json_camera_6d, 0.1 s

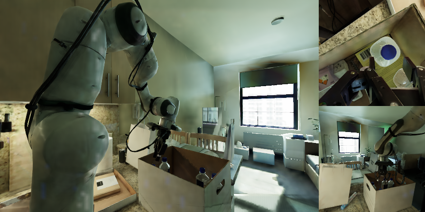R -18 285 707, -31 94 -12, -30 2 95, 48. Camera 541, -1 -100 1
{"arm": {"position": [-0.018, 0.285, 0.707], "rotation": [-0.901, -0.333, -0.279, -0.302, 0.018, 0.953], "gripper": 0.048}}

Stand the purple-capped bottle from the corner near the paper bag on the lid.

{"arm": {"position": [-0.017, 0.286, 0.711], "rotation": [-0.905, -0.340, -0.254, -0.276, 0.019, 0.961], "gripper": 0.048}}
